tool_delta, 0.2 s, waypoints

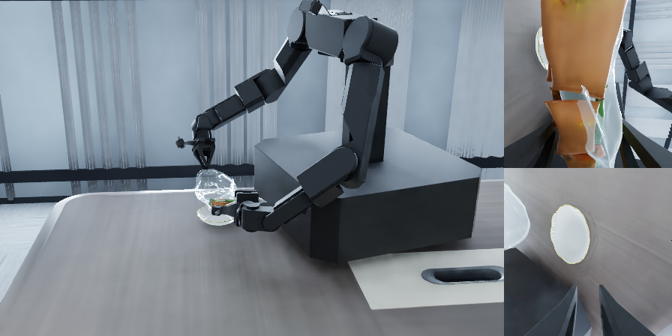R -171 757 2108, 15 75 -64, -37 64 67, 22. L -30 735 1707, -18 14 97, 3 -99 15, 58. Camera 906, 0 34 94, 100 0 0

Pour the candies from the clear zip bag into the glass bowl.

R500500500500500500499 L500500500500500500459
